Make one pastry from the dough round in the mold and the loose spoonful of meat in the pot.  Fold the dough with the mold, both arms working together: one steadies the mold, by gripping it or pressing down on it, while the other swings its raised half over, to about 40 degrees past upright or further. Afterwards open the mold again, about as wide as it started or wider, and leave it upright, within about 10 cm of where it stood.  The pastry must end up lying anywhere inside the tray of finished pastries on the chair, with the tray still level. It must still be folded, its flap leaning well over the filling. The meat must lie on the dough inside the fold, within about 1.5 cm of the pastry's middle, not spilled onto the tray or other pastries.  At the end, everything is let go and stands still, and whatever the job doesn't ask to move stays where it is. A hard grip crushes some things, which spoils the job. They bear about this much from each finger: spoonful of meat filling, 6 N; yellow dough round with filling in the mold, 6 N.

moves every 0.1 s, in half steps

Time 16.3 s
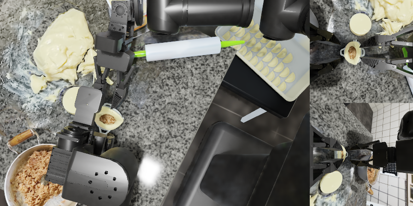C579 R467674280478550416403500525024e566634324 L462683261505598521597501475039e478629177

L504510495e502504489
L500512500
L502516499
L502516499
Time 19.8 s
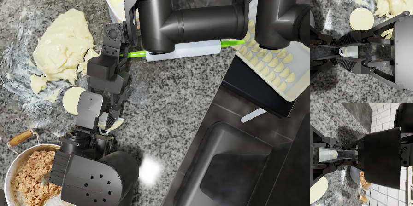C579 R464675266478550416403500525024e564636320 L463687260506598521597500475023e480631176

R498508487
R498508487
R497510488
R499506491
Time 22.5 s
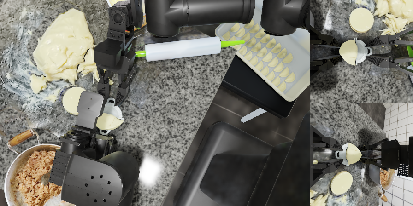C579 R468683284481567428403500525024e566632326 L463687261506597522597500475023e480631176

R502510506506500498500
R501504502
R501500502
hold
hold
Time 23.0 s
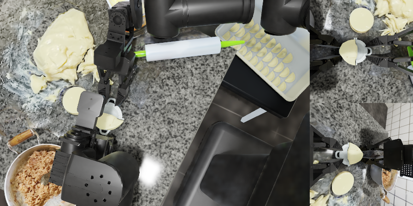C579 R468684284481568429403500525024e566632326 L463687261506597522597500475023e480631176

R499500503502500499514 L500500500500500500514
R499500503502500499513 L500500500500500500514
R499498503500500500510 L500500500500500500511
R498496501
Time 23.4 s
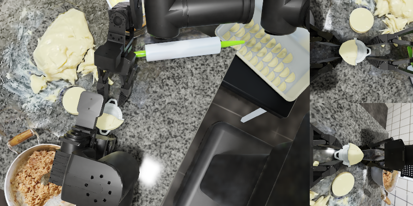C579 R469684284482568429403500525034e566632326 L463687261506597522597500475035e480631176

R498498501
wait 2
R497496499504502499509 L499484498
R499492498511500498509 L498468494
R498486494517500496529 L498446489
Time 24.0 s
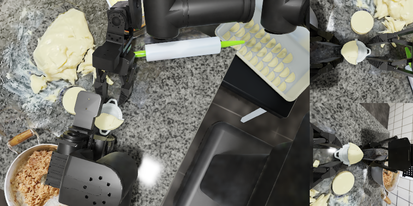C579 R468683284482572433403500526044e566631327 L462683260506598521597499475035e478629175

R500488493523500494525 L496432486
R501486490521498496518 L494430487
R499488488523498494524 L494434480507502500500
R497490485524500493520 L496434472512502499500
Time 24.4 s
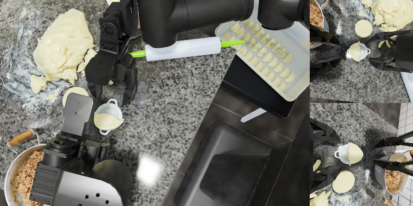C579 R468681284485583445404500526072e562629328 L461670256506597524597500475035e473622171

R497490478523498494515 L494438470512500497500
R496496472523498494510 L497448466518500495500
R496502472524498493505 L496458462520500494500e518504426
R496502469520498494500 L497468463518500495500e521504431
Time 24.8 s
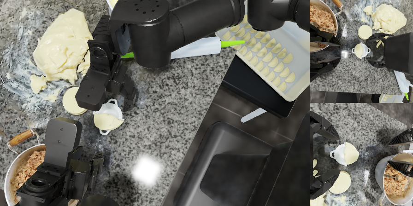C579 R467680279490591459403500526085e555626326 L460660249509593535597500475035e475622159

R496502476515500497500 L496472476515500497500
R496506479515500497500 L501484483509500496500
R496506476516498494500 L503490486508500497500
R496504476514498496500 L502490489506502498500
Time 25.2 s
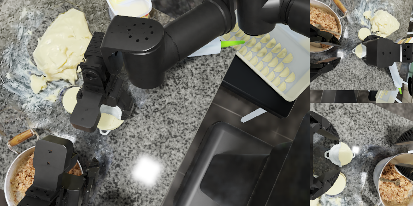C579 R466681274492595469403500525086e549625322 L459656246511590542597500475035e478623152

R496506483512500497500 L502494489
R498506487512502497500 L502494492504500499500
R501504490508500497500 L504496495
R499504491508500497500 L503500498e499492491
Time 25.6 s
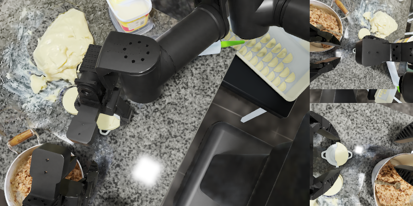C579 R466682272494597475403500525086e545623320 L459655244511589544597500475035e480624150

R498506489511502498500e477482494 Le494488494
R497504485509500499500e477480494
R498500494
hold
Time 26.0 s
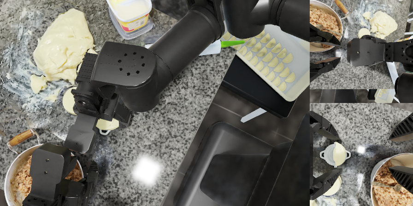C579 R465682270495598479403500525086e542621319 L459655244511589544597500475035e479622149

hold
hold
hold
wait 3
R500506500
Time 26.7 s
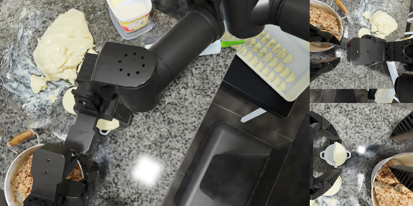C579 R465682271495598480403500526086e542621319 L459655244511589544597500475035e479622149

R500510500
R502516499
R503518498
R503518498
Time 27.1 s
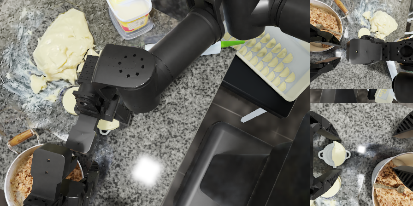C579 R465684270494598480403500526086e542621318 L459655244511589544597500475035e479622149

R502518499
R502516499
R503516498
R502510499500498500495
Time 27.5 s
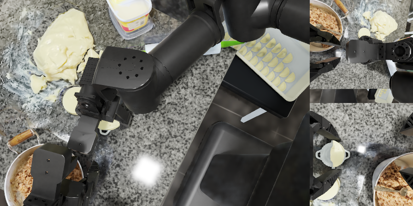C579 R465687270494598480403500525085e542622318 L459655244511589544597500475035e479622149

R502506499500498500495
R502502499500500500495
R503502501499500498495
R503502501499500498495
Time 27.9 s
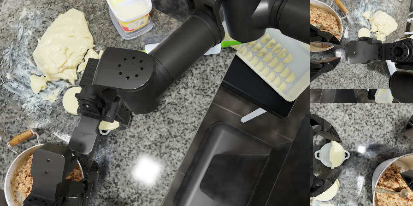C579 R465687270495598480403500525080e543623317 L459655244511589544597500475035e479622149

R500502500500500500495
R500500500500500500495
R500500500500500500495
R500500500500500500495
